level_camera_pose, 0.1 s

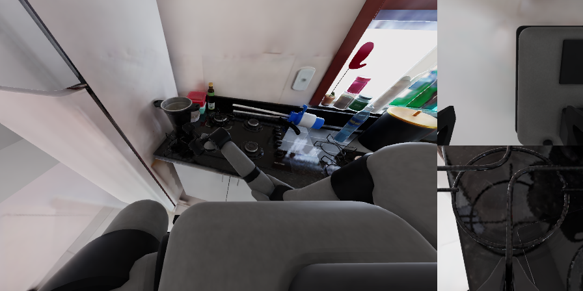R -130 458 433, -62 68 39, 54 0 84, 5. L -205 850 102, -1 98 18, 100 1 1, 89. Base. Camera 527, 1 72 70, 100 -2 0
R467614358438568539554500584005 L449713276499598518600501501089 B500500500

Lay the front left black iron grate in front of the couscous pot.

R462617360440569541557500582000
